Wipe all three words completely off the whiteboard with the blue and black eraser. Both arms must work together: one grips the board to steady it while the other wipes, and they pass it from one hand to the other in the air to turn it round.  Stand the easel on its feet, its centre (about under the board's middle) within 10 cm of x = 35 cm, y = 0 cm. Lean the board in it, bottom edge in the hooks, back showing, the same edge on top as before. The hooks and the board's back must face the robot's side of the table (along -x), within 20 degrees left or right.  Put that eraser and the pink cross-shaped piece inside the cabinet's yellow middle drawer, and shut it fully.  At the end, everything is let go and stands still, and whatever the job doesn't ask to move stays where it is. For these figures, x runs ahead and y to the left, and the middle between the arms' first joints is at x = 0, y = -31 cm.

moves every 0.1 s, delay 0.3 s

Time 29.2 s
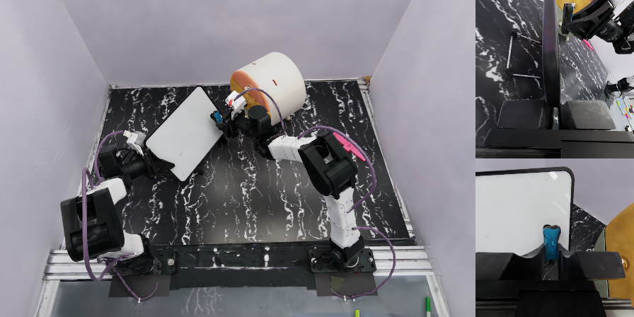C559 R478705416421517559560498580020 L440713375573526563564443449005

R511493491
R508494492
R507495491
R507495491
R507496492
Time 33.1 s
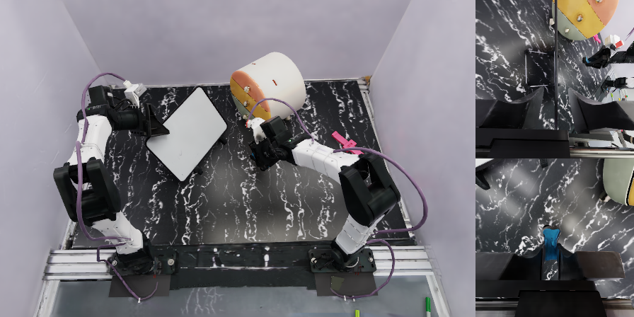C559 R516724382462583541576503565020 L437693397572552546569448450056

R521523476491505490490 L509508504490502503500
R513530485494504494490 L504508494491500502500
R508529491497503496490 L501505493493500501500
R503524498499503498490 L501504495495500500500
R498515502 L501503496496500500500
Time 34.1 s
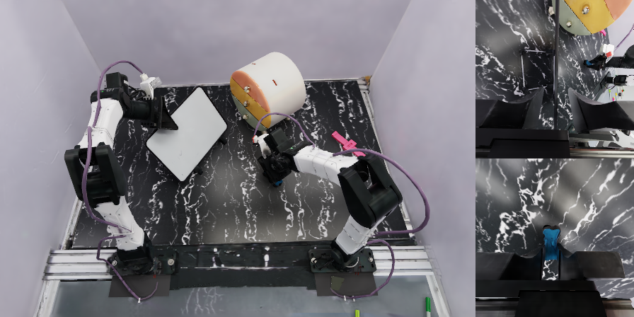C559 R525734373474591532579500562020 L441695401571560536570446453056

R501508499498502498532 L501500500500500500460
R501504499 L501500500501500500481
L500500500501500500488
hold
hold
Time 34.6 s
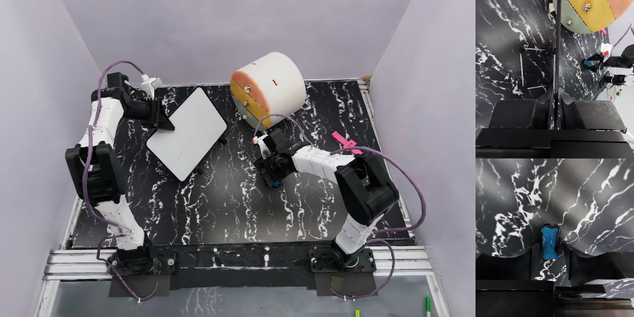C559 R526736373477592531580500560054 L441696400571561535570445454004

hold
R503485495 L496490502
R507471490 L492481504
R508458486506499499500 L493465503
R506447485513498498500 L497451501
R502453488517498497500 L502446491500498498497
R502468489517499495500 L506447482499496498497
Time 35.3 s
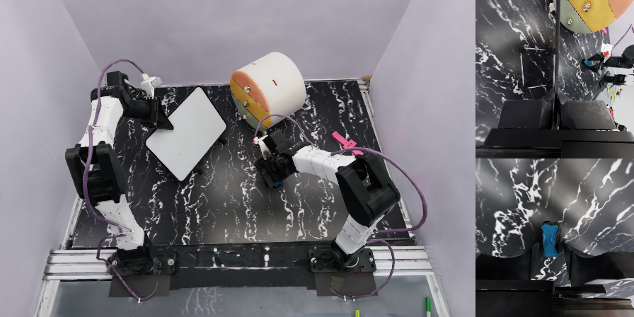C559 R527730370477591533580498560054 L440691402570562535571447454004

R506485491514500493500 L508455477497494498497
R507489495514501493500 L509452471498490498497
R505484500517501495500 L511442469502487498497
R502478503520501498500 L513437467505485498497
R500474505521501499500 L514440465506483497497
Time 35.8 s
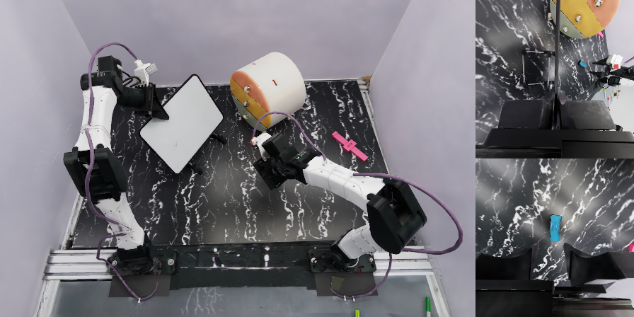C559 R526720366479585549576483563054 L440679399566565538575448459004

R500473505522501499500 L515449467505482496497
R500474506521501499500 L514457474504482496497
R501473505522501499500 L515458481506481495497
R502471505523501498500 L516456485509480494497
R502472505522501498500 L515459488510481493497
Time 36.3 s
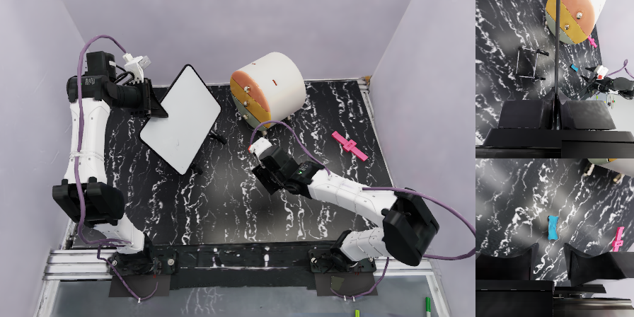C559 R524714365479574564575470559054 L445662386559563551581450468004

R503471505522501498500 L517454491512481492497
R504470505522501498500 L519450496513481491497
R504470504522501498500 L520451501513482490497
R503467502522501498500 L524451506513482489497
R503466500522502498500 L526448511514482489497
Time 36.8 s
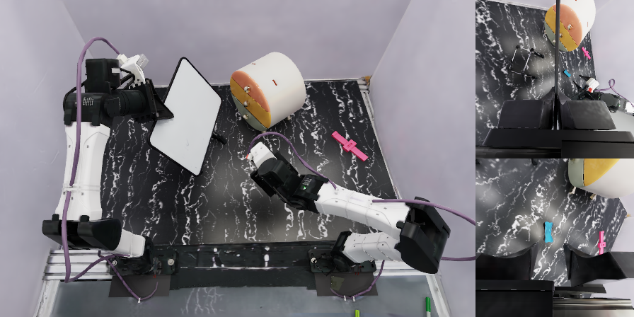C559 R523705364479557579573455552054 L454649378550557565584449480004

R504466499522502497500 L528443513515483488497
R506465497522503497500 L532444517515484488497
R507464496522504497500 L534451522514484487497
R507463495522504498500 L536460525511484487497
R508461493521505499505 L538468525509485487497
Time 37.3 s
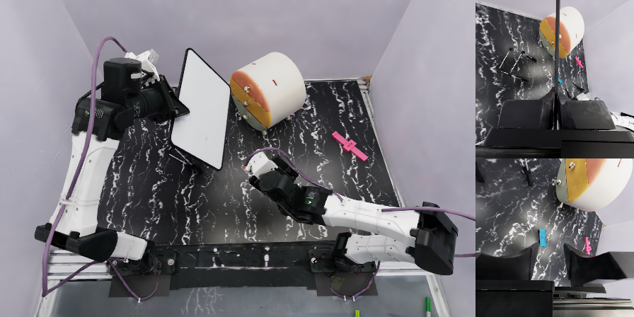C559 R522697362477540589570444543054 L466641376545552573583446487004

R510459490521506499505 L539468524509486487497
R510457488521506499500 L539467522510486486497
R510455488520507499500 L540469520510487485497
R511453488519507498500 L541471518510487484497
R510452489517508499500 L541473517509488484497
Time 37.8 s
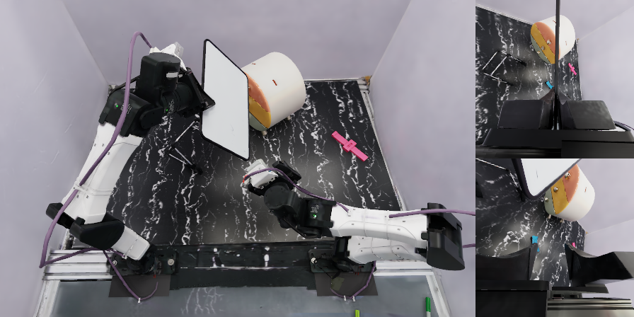C559 R521683356477516596569433528059 L485640380540551576582443494004

R510450491516507498500 L538472516509488484497
R509452494514507498500 L533470516509489484497
R507457497512506497500 L526469515509489484497
R505466498509505497500 L518467514510490484497
R503470499508503497500 L510465513510491485497
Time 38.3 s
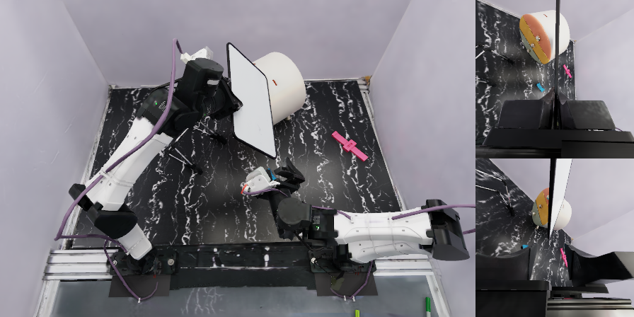C559 R522667352481496598570429511059 L501644381538550578580440499004

R502472500507502498500 L505464512510493486497
R500473500506501499500 L502466512509493488497
R499476500505501499500 L501467511509494489497
R498477500504501500500 L501467511509494489497
R498476500504500501500 L502468510509495489497
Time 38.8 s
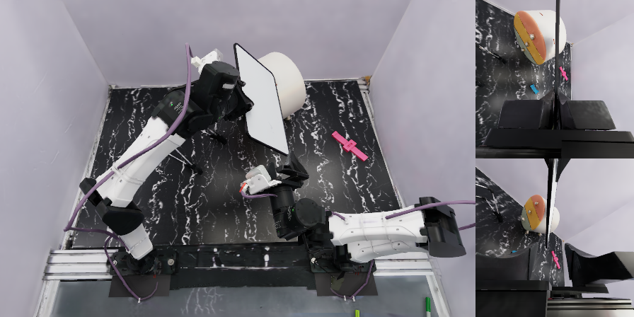C559 R523660352484490598568427503059 L504643382537548579578438501004

R498476500504500501500 L502470509508496490497
R498477500504500500500 L503476508507497492497
R497480500504499500500 L502483505505498494497
R496483500503499500500 L502492503503499497497
R497485500 L501499501
